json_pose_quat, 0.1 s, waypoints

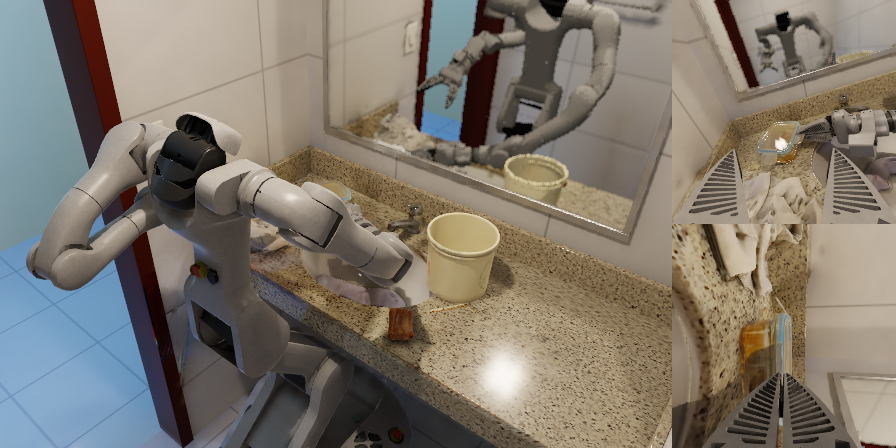R 601 203 68, 45 88 -14, 6 13 99, 1. L 366 252 215, 94 -2 -35, -12 -96 -26, 119. Camera -623 -839 1087, 63 53 -56, 64 -77 0
{"right": {"position": [0.601, 0.203, 0.068], "rotation": [0.154, 0.173, 0.735, 0.637], "gripper": 0.001}, "left": {"position": [0.366, 0.252, 0.215], "rotation": [0.074, -0.813, 0.123, -0.564], "gripper": 0.119}}

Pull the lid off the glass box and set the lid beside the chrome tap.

{"right": {"position": [0.607, 0.204, 0.067], "rotation": [0.155, 0.176, 0.734, 0.637], "gripper": 0.000}}
